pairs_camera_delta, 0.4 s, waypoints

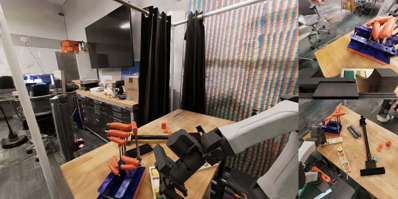R 51 333 398, -70 72 7, -15 -24 96, 54. Camera 470, -2 -97 -24

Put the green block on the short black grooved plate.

position x=-2 y=+9 z=+8 rotation rx=+0.2 ry=+2.3 rz=-0.5 grip=-1
